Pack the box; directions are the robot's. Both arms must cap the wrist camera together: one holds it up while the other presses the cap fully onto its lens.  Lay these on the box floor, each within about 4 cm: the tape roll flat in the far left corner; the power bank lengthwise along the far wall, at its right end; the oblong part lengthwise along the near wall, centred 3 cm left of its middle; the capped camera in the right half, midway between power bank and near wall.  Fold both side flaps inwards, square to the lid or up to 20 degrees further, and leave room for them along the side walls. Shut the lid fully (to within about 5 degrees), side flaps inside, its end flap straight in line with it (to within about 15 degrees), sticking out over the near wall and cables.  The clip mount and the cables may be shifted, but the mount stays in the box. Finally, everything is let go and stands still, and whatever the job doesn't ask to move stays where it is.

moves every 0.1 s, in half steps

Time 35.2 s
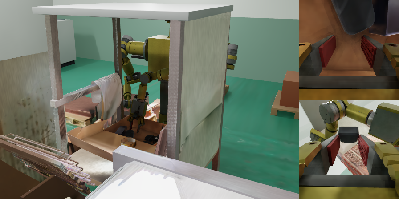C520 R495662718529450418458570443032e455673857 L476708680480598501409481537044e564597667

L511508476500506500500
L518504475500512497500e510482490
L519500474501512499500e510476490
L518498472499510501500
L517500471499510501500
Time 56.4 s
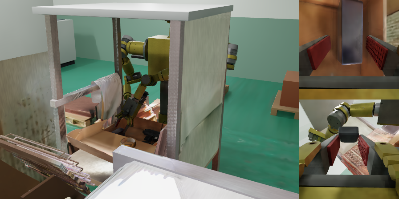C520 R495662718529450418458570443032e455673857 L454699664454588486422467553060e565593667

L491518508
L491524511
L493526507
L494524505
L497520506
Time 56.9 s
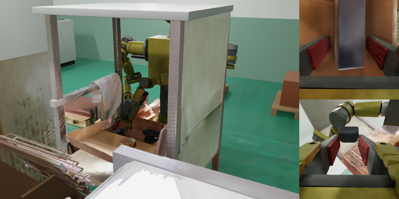C520 R495662718529450418458570443032e455673857 L452705665455588486421468552060e564605667

L500514503e501512501
L500510500
L500506500
hold
L500500500500500500460
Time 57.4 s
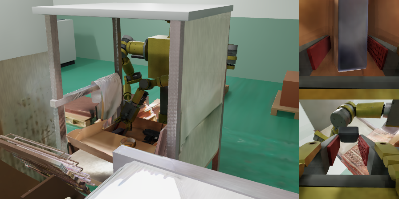C520 R495662718529450418458570443032e455673857 L452706666455588486421467552056e564607668

L500500500500500500460
L500500500500500500460
L500500500500500500460
L500500500500500500460
L501496499
L503492500
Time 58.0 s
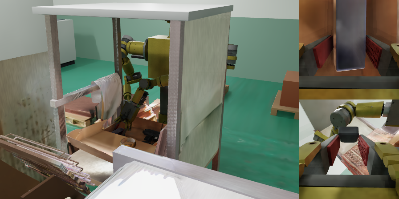C520 R495662718529450418458570443032e455673857 L452706666454588486421467552052e564606667

L507480502e502458493
L513472502e505444490
L510472496497500500460
L504478499499500501460
L503490500500500500460
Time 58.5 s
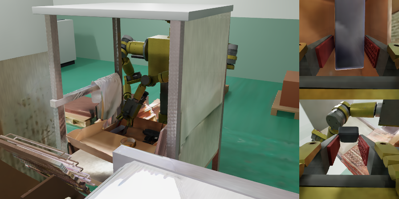C520 R495662718529450418458570443032e455673857 L455701666455588486421468551049e565598666

L500496500e499488501
Le499488501
hold
hold
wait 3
L506500495497510500490
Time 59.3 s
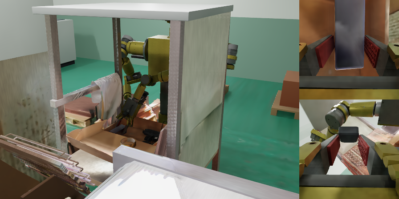C520 R495662718529450418458570443032e455673857 L455700667455588487422468553049e565597665

L513498493494520500490
L523494487489534500490
L533492483483548497490
L536492477483550497490e531464474
L532492476483550497490e529464478
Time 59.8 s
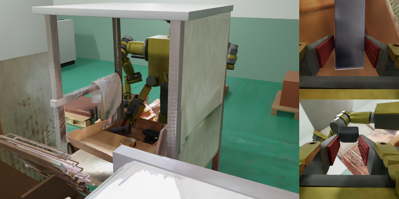C520 R495662718529450418458570443032e455673857 L462699663453588494450479584049e573592659

L526492473480552497490
L519492477483552497490
L511496476483550497490
L502496476484550498490
L495496474484550498490e491510505
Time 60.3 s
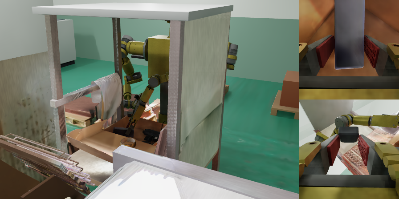C520 R495662718529450418458570443032e455673857 L466698656455589502500498600048e577593655

L490500474483550497490e480512516
L488500473482552495490
L484498474483552497490
L484506477486546497490
L484514480487542498490
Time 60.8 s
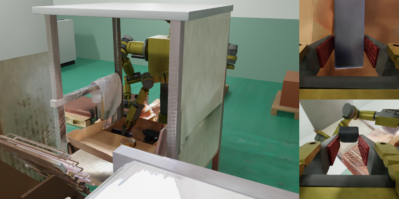C520 R495662718529450418458570443032e455673857 L464699648462592507549514586048e570601661

L489522491494522500490e468524536
L494528503e484508518
L501520499
L500510500
hold
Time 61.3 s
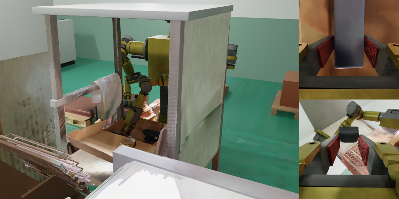C520 R495662718529450418458570443032e455673857 L462703648462592509553514584048e566605666

hold
L500500500500500500514
L500500500500500500511
L500500500500500500510
L500500500500500500505
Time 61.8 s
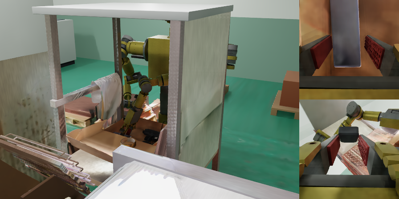C520 R495662718529450418458570443032e455673857 L462703648462592509553514584056e566605666

hold
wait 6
L501490501
L503482503
L504452504
L504426507
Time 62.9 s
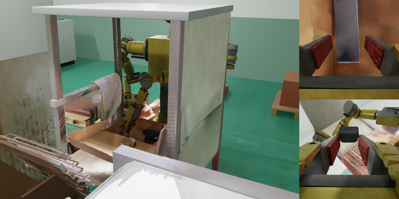C520 R495662718529450418458570443032e455673857 L463696649462592508553514584056e568599663

L540438484500494492527
L575458463501488483527
L588480451501484480520e529450478
L597498445502482479506e527464483
L598504444502482479500
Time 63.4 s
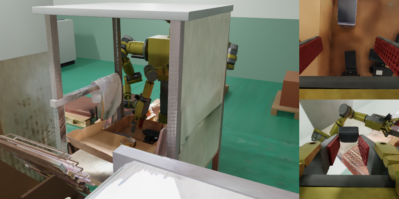C520 R495662718529450418458570443032e455673857 L484689639476597506543504590082e574587658

L594502445502482479500
L568500461500488486500
L542502477500492492500
L519500488
hold
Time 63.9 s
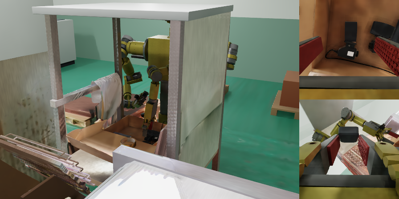C520 R495662718529450418458570443032e455673857 L497689631486599506535500594082e577585656

hold
hold
hold
L500506503500502500466
L498514504501502501466
L497528506501504501475
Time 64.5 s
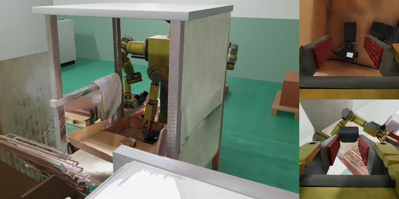C520 R495662718529450418458570443032e455673857 L497692632486599507536499593048e577586656

L495538510501506501494
L497542508501504501506
L497544508
L500544506
L501544501e502538496
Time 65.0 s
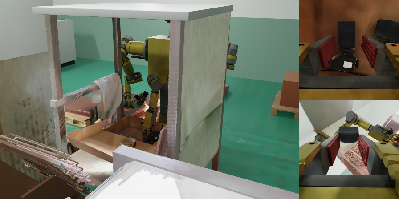C520 R495662718529450418458570443032e455673857 L497703633485599507539499592046e576593656

L501534501e503534497
L498526504
L500516500
L500510500
hold
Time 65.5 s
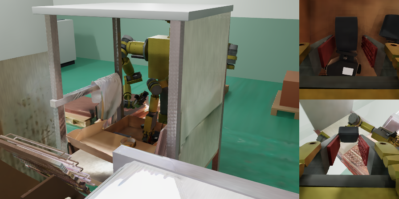C520 R495662718529450418458570443032e455673857 L497708634486599508538498592046e576598656

hold
L500500500501500501460
L500500500501500501460
L500500500500500500467
L500500500500500500470
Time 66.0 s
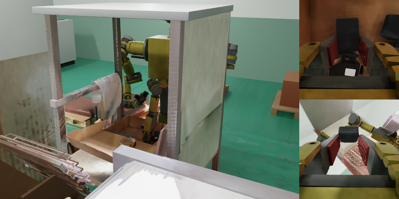C520 R495662718529450418458570443032e455673857 L497708634485599508538499592031e576598656

L500500500500500500470
L500500500500500500470
L500494500
L500490500
L500474500
L500458500
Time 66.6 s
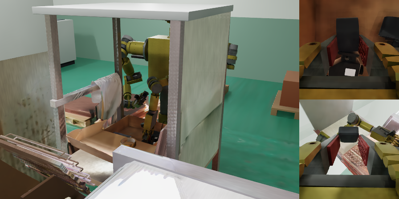C520 R495662718529450418458570443032e455673857 L496704633485599507538499592031e577596655

L499446499
L499440499
L499456499
L499474499
L499488499
